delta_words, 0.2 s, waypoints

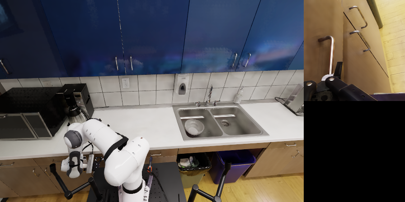R -403 1177 693, 79 53 30, 6 43 -90, 87. Camera 1219, 0 57 82, 100 0 0

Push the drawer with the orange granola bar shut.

R left 6 down 11 away 17 tipaway 1 ccw 1 close 1
